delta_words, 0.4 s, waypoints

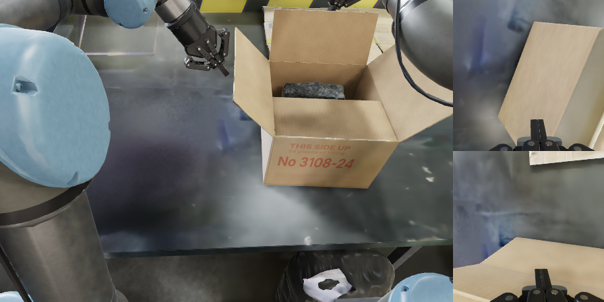R 296 446 871, -31 95 -7, 95 31 2, 0. L 7 490 662, 57 82 -2, 77 -53 35, 0. Camera 761, 2 77 64, 100 -3 0

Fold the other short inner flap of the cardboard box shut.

R left 2 up 8 near 26 tipaway 1 open 1 L right 0 tipaway 0
